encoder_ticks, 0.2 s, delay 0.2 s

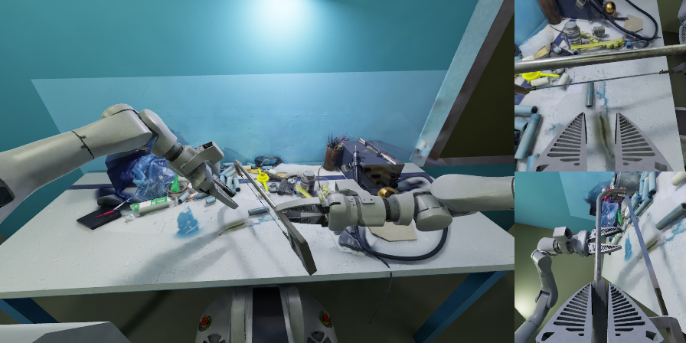R joints 1 -74 -123 -101 125 -32 46, 174 -44 187, 15 98 -14, 14 -16 -98, 25. L joints 26 57 59 -99 -30 45 -59, 309 108 122, 14 -56 -81, -97 -26 1, 52. Base. Camera -233 27 577, 84 -1 -54, -2 -100 -1
2056,1203,653,897,3475,1682,2572,25,2342,2695,2719,916,1711,2557,1372,52,0,0,2048

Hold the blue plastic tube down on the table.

2116,1226,625,907,3418,1683,2575,0,2302,2748,2711,816,1703,2646,1341,54,0,0,2048
